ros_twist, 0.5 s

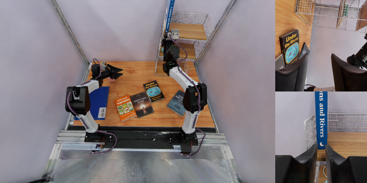R 588 -170 440, 88 -3 48, -3 -100 0, 13. L 465 164 195, 64 -74 -20, 14 -15 98, 38. Camera -114 11 864, 51 2 -86, 2 -100 -1

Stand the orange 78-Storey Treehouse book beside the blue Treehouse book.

right_twist: {linear: {x: -0.081, y: 0.057, z: -0.086}, angular: {x: 0.08, y: 0.46, z: 0.28}}
right_gripper: {position: 0.038}
left_twist: {linear: {x: 0.000, y: 0.000, z: 0.000}, angular: {x: 0.00, y: 0.00, z: 0.00}}
left_gripper: {position: 0.038}
